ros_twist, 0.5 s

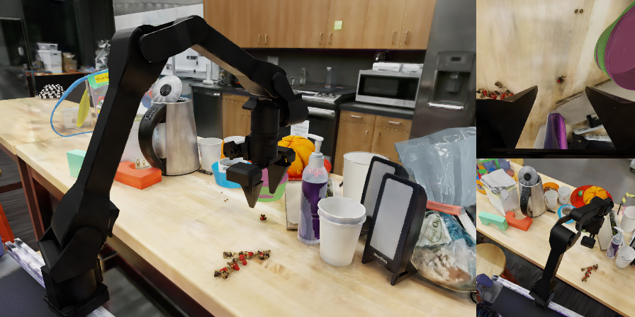R 366 -100 60, 0 1 -100, 100 -2 0, 79. Camera -166 -405 357, 78 54 -33, 57 -82 0

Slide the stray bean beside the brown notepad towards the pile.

twist: {linear: {x: 0.002, y: 0.000, z: -0.037}, angular: {x: 0.00, y: 0.00, z: 0.00}}
gripper: {position: 0.051}
